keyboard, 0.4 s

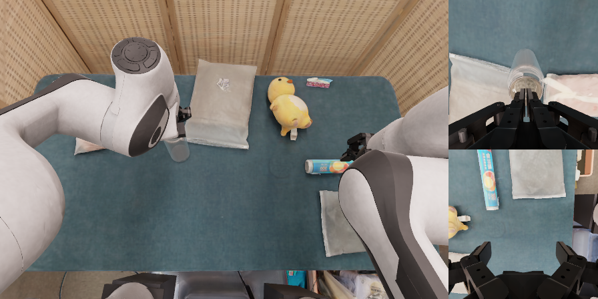R 280 546 148, 0 100 2, -5 2 -100, 85. L -128 633 319, -3 99 16, -99 0 -17, 2. Camera 866, 3 93 37, 100 -3 0

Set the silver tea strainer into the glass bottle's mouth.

L> f13 x2
